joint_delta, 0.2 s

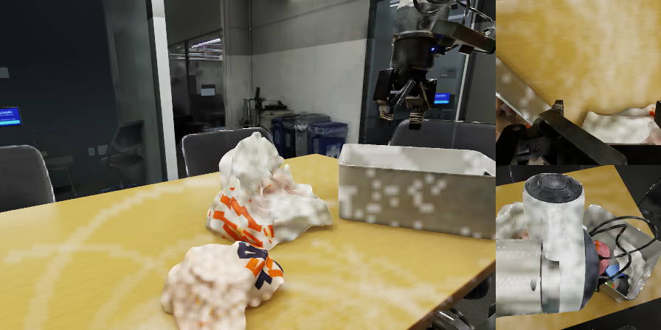R joints 1 -22 -3 -146 8 122 -7, 405 14 269, -4 14 -99, 0 99 14, 88. Camera 23 558 360, 85 -45 -26, -47 -88 -1

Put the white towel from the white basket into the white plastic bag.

R455555449544447513425500
